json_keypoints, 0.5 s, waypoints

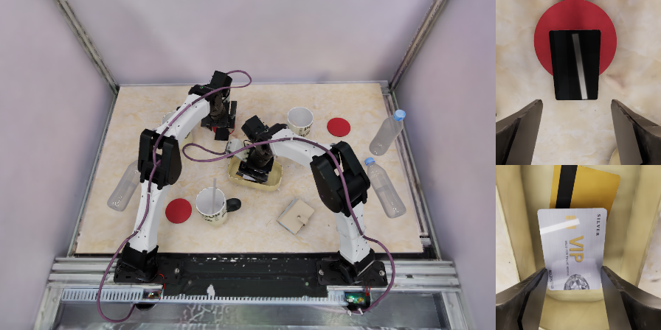R 324 -36 36, 6 31 -95, 97 -23 -1, 53. L 503 108 56, 40 -4 -92, -10 -99 0, 69. Camera -150 -35 966, 48 4 -88, 2 -100 -4
{"right": {"points": [316.2, -74.1, 149.3, 288.1, -28.1, 36.0, 359.0, -44.7, 35.2]}, "left": {"points": [455.5, 113.0, 166.2, 498.6, 64.3, 56.0, 507.7, 152.5, 56.3]}}

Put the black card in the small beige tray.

{"right": {"points": [316.1, -74.0, 149.2, 280.3, -25.6, 36.1, 367.5, -45.4, 35.4]}, "left": {"points": [456.7, 113.3, 155.7, 500.2, 64.0, 45.8, 510.5, 152.7, 46.4]}}
